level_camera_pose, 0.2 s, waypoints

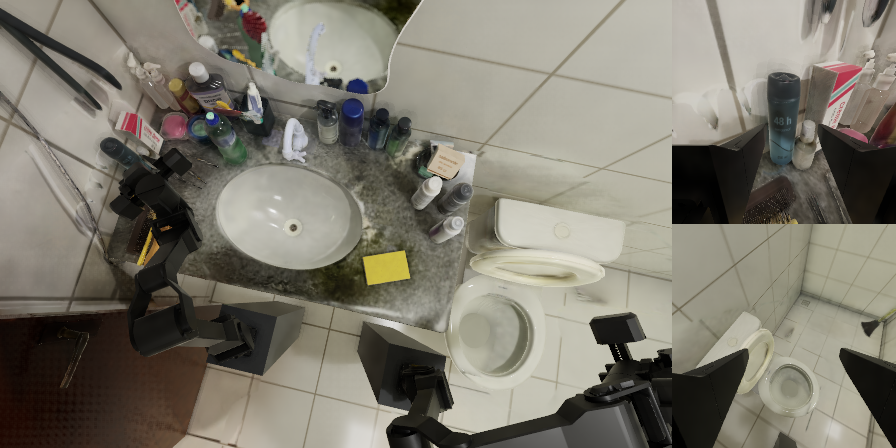R 511 647 -105, 73 66 19, 26 -1 -96, 86. L -456 804 294, -68 26 68, 70 -1 71, 49. Camera 927, 0 98 20, 100 0 0
R628662224573566519526499404086 L386701324432526568570499571049

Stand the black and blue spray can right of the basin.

L382701325429525566568498573049
